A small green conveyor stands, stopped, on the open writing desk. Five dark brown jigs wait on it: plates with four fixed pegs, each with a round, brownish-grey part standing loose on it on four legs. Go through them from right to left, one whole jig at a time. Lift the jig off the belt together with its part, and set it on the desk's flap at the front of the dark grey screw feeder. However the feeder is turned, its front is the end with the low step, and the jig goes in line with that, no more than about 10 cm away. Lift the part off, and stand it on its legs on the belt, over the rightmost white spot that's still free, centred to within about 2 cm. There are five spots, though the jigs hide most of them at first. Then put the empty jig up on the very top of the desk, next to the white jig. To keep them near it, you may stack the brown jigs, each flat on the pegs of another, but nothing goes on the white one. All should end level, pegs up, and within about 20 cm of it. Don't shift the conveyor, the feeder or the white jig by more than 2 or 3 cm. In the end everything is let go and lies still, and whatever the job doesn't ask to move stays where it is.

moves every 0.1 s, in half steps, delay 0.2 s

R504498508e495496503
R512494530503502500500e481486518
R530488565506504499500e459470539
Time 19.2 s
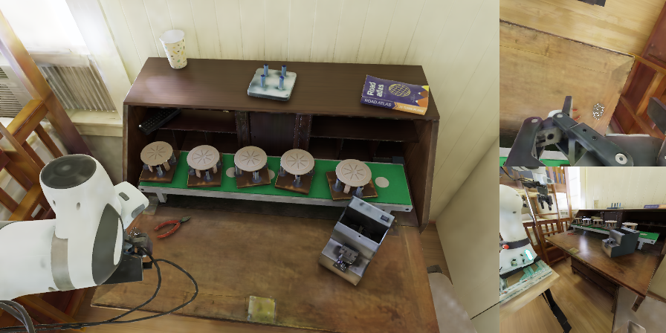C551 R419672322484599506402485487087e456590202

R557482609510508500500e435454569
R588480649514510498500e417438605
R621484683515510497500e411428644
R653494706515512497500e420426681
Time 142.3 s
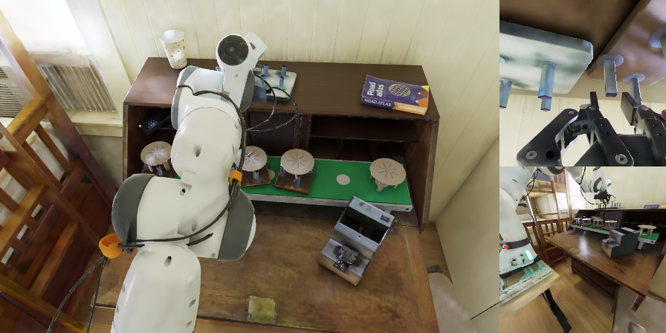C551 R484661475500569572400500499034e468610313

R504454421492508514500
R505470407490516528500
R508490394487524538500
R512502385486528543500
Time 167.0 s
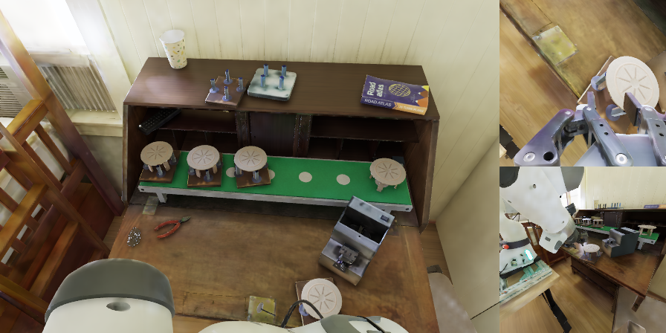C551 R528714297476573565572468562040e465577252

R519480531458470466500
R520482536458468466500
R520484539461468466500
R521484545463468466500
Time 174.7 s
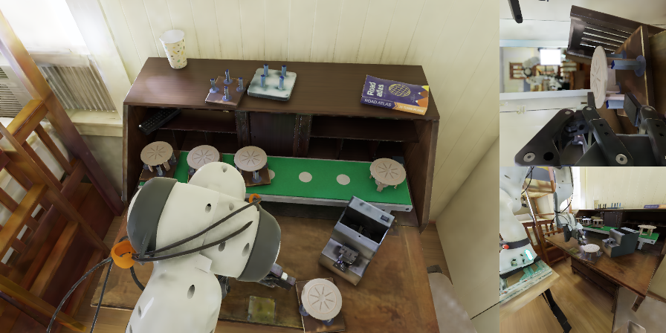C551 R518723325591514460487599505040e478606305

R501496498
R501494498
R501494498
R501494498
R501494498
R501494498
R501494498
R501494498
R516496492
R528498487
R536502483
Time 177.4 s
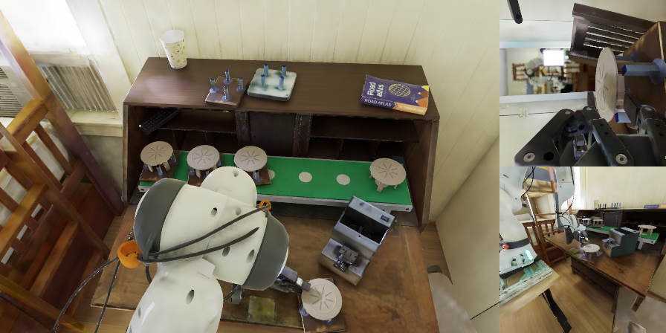C551 R528723321591512460489599506040e481605303

hold
hold
R498500503
hold
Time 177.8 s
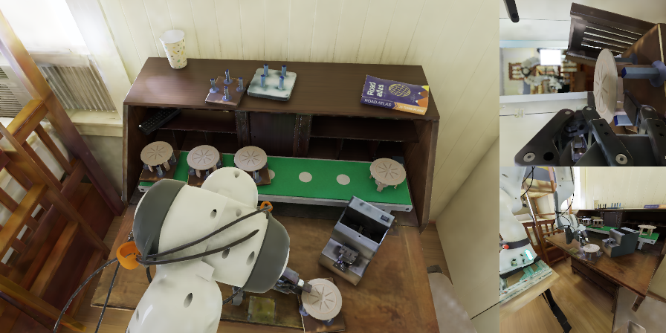C551 R528723321591514460487599505040e481604302

hold
hold
hold
R500502500500502500460
R500500500500502500460
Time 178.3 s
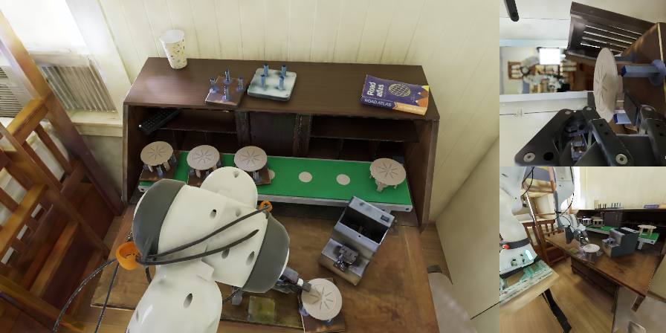C551 R528723321591514461487599505040e481604301

R500500500500502500464
R500500500500502500474
R500500500500500500484
R497500500500500500493
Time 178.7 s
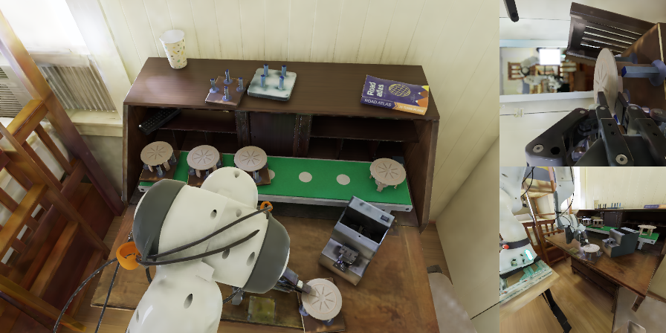C551 R528723321591514460487599505011e481604301

R497500500500500500493
R497500500500500500493
R497488500494500485493
R497478500486500469493
R497458500485500465493
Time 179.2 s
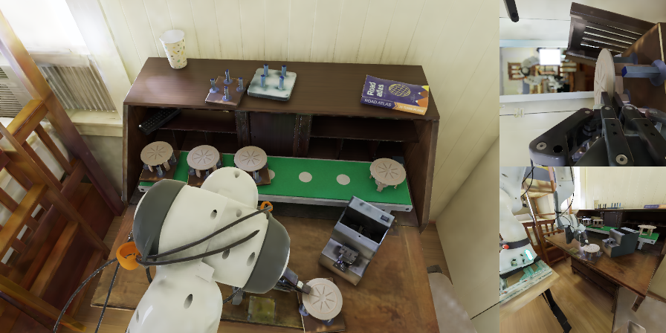C551 R528723321591514460487599505007e481604302

R495452503486500466495
R495426503490502471495
R498412503498502480495
R499428502500504487495
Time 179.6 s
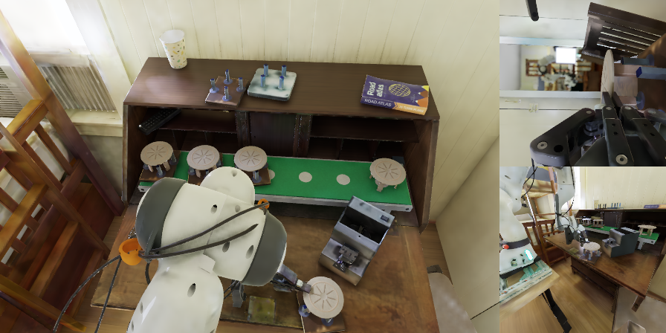C551 R528718321592502461497600498005e480607305

R500442500500502490495
R497456498499500492495
R497468495498500493495
R497474495498500493495
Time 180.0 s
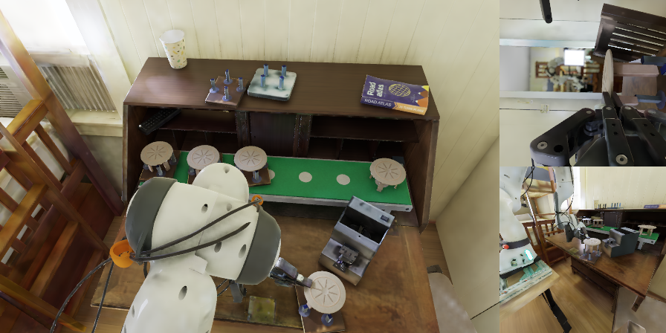C551 R528712322591498460502600498005e478604304

R495478496498500493495
R495480496497500495495
R495486496
R498492499
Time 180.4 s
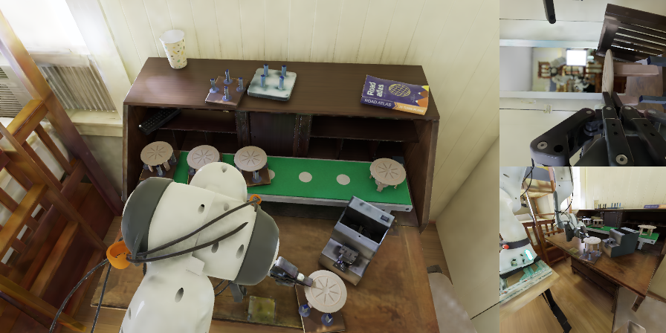C551 R528709321591496460503600498005e477603303

R501496498
hold
hold
hold
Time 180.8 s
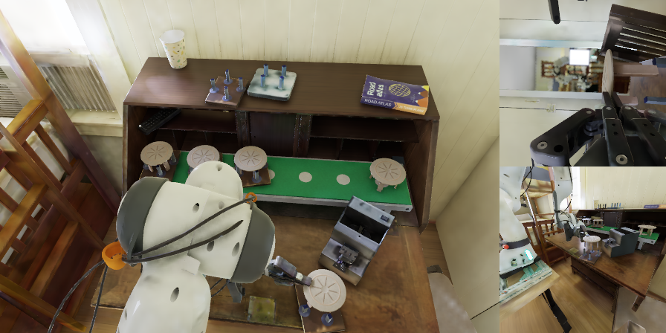C551 R528708321591495460505600497005e476603303

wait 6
R504476514501502498495
R510452526500504497495
R517428539499504494495
R520416549498506493495
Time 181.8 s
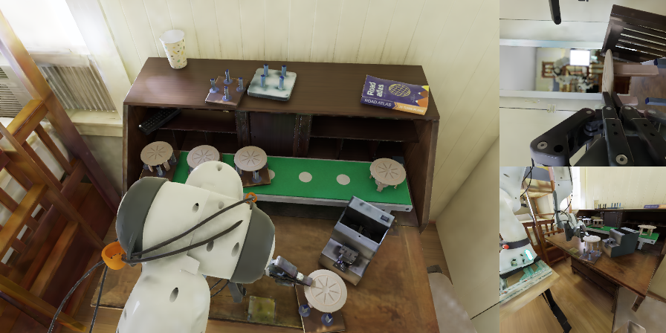C551 R528707321591494460505600497005e475602303

R521414557498504493495
R521420560499504494495
R523426564498500496495
R528430568498498496495
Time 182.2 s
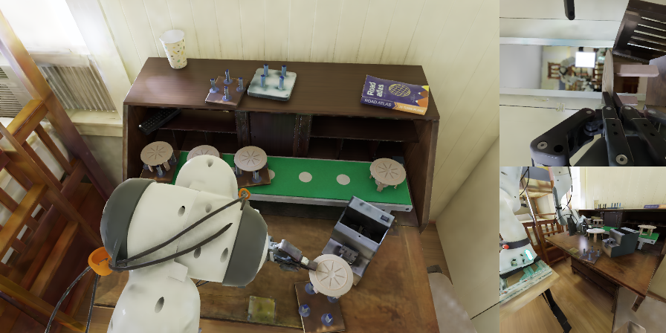C551 R531696328590491458508600496005e473598300

R531434573498496496495
R534438576498494493495
R538444581498490496495
R538448584498488496495
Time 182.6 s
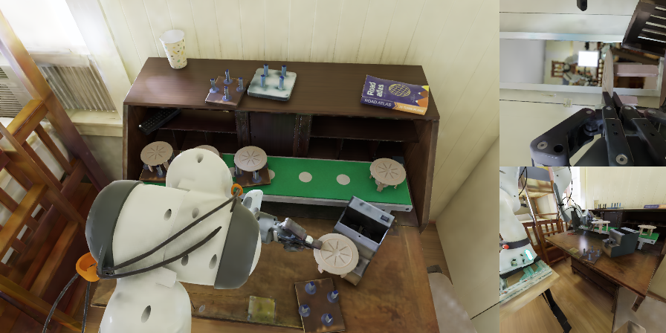C551 R534685337590490458509600495005e470595298

R540456588500486497495
R540462591500484500495
R542474595500480503495
R544482599502476504495
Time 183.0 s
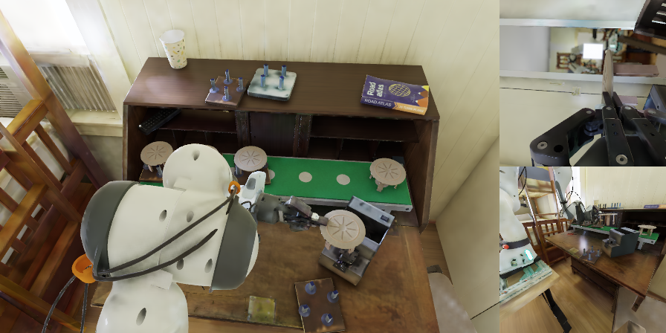C551 R538677348592488463511599495005e470595297

R546490600502472507495
R546496600502470507495
R546502600501468508495
R546508600503466510495
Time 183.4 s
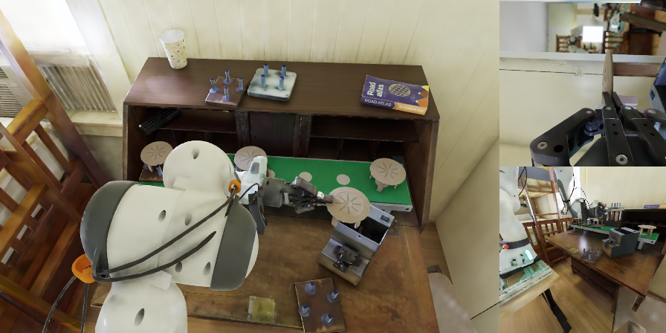C551 R543673361596489474510599497005e470594297

R546518600501464511495
R547526599501462511495
R548534594500460513495
R548542591500458516495
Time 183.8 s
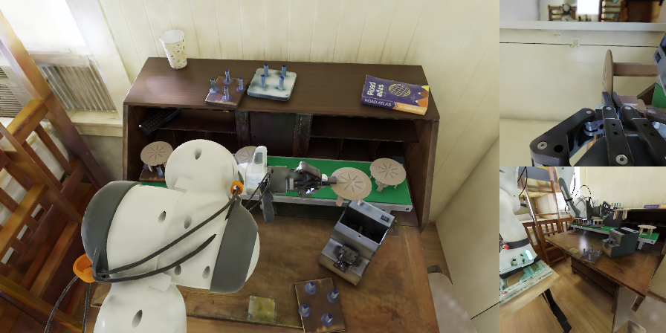C551 R547673375599493490507600499005e470594296

R544550589499458517495
R543556588499456517495
R540562585498456516495
R537568578498456516495
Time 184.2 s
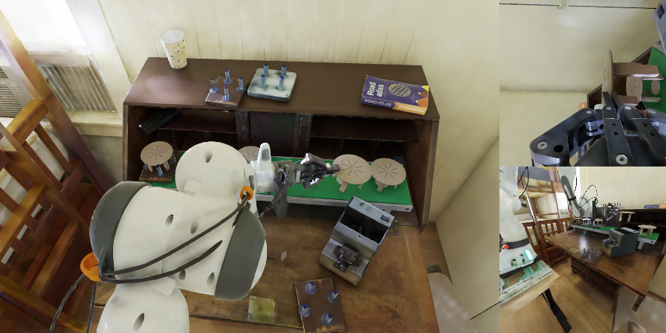C551 R552677389599500511500600499005e473594295

R531560558500468513495
R528566548502472514495
R524568544504474514495
R520570542504474514495
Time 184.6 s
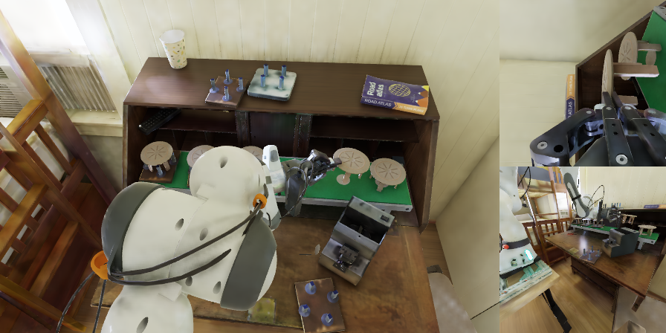C551 R555683398595506530495600494005e476595294

R521564535504478514495
R521560525504486511495
R519556518505492509495
R516552515507496508495
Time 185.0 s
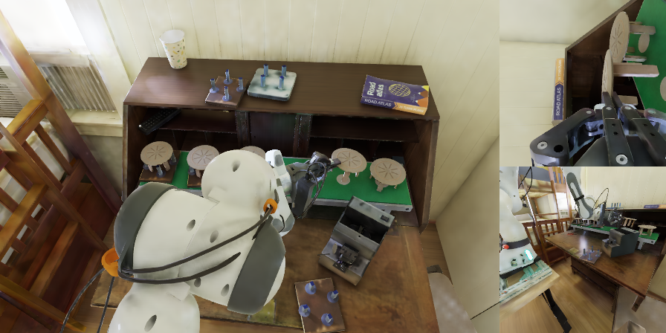C551 R556689403591510541492599492005e479596294

R514552514507496508495
R514544511508496506495
R514542511508498506495
R515542510508498506495
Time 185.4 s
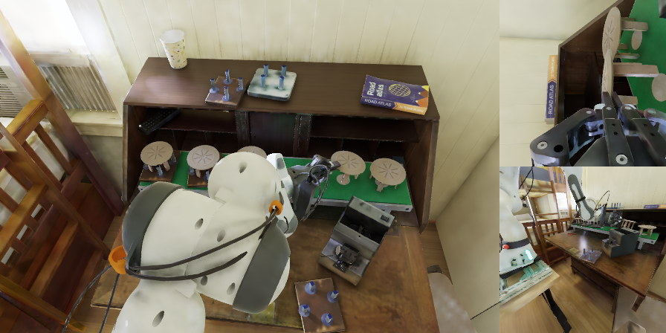C551 R556692403590512543491599491005e480598295

R515540510506498505495
R515536510508498503495
R515532510508498503495
R515528510508500503495
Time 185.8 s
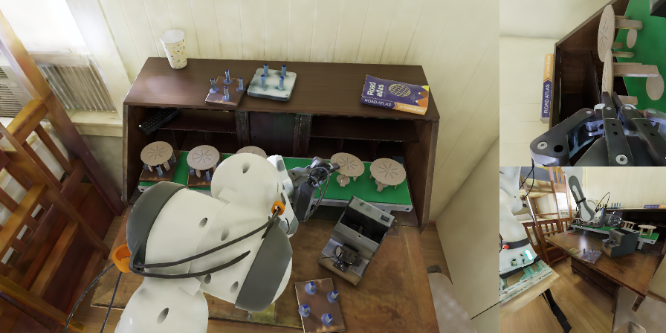C551 R556695403589512543491599491005e481599296

R515524510508500503495
R514524508508500503495
R515524507508500503495
R513522506508500503495
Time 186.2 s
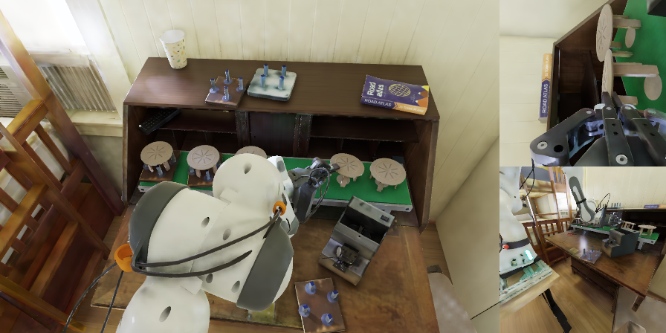C551 R557696404589512543491599491005e482600296

R512518504
R508508503
R503504500
R501504496
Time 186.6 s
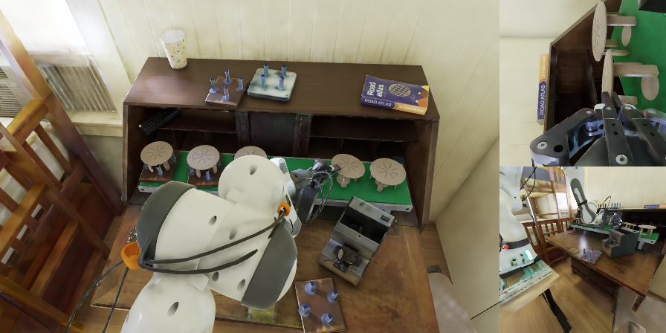C551 R558698405589512544490599494005e483601297

R498504496
R498504496
R498504496
R498504496
R498504496
R498504496
R498504496
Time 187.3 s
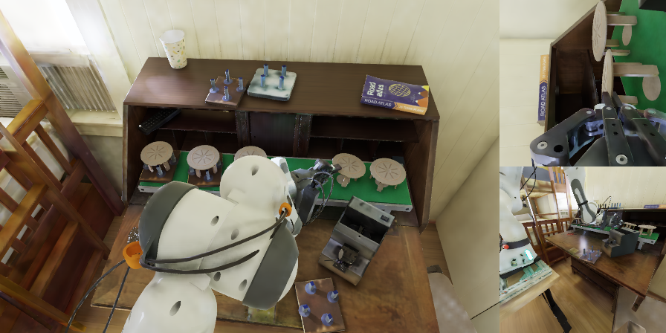C551 R558698405589512544489599495004e483602297

R498504496
R498504496497500500531
R498504496497500500531
R498502496497500500529
R497494500498500499519
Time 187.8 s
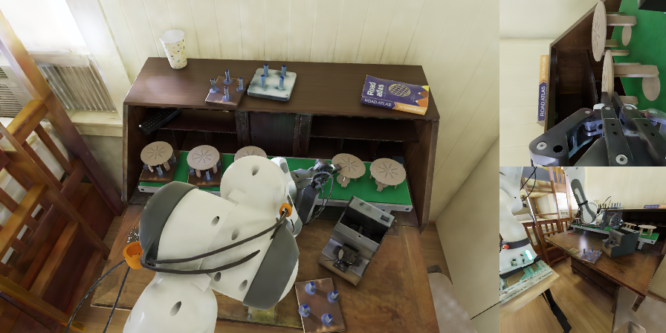C551 R559699405589512544489599495011e484602297

R478486495500498497510
R460484486
R443482475
R433476465
